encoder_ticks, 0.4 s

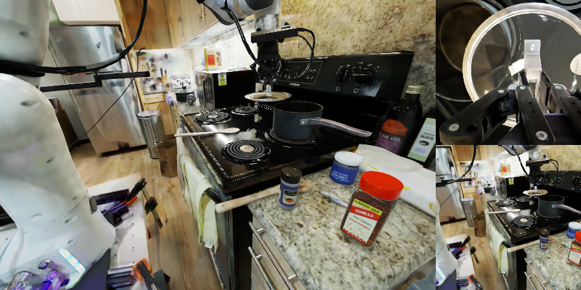R joints 28 22 -18 -88 4 112 -44, 671 141 255, 6 -4 -100, -82 57 -7, 18. Camera 197 -389 356, 37 81 -45, 89 -44 -7
2364,2298,1841,1052,2096,3325,1544,18

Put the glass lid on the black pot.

2292,2400,1844,1205,2136,3267,1479,0
